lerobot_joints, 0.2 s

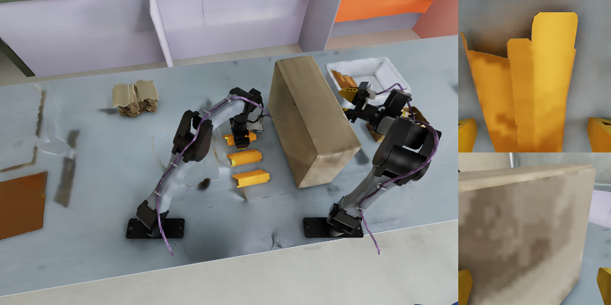R joints -29 104 60 14 -84 -28, 413 -348 206, 56 83 -5, 83 -56 -3, 92. L joints -39 147 129 -73 -1 40, 383 9 12, 0 2 -100, -98 -19 0, 80. Camera -189 40 879, 50 1 -87, 0 -100 -1
{"right_j1.pos": -28.7, "right_j2.pos": 103.6, "right_j3.pos": 59.7, "right_j4.pos": 13.8, "right_j5.pos": -83.5, "right_j6.pos": -28.3, "right_grip.pos": 99, "left_j1.pos": -38.5, "left_j2.pos": 146.5, "left_j3.pos": 128.9, "left_j4.pos": -73.4, "left_j5.pos": -0.9, "left_j6.pos": 40.4, "left_grip.pos": 86}

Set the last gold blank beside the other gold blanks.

{"right_j1.pos": -28.4, "right_j2.pos": 103.4, "right_j3.pos": 60.1, "right_j4.pos": 12.6, "right_j5.pos": -84.0, "right_j6.pos": -28.8, "right_grip.pos": 100, "left_j1.pos": -38.4, "left_j2.pos": 146.4, "left_j3.pos": 129.2, "left_j4.pos": -73.6, "left_j5.pos": -0.4, "left_j6.pos": 40.4, "left_grip.pos": 86}
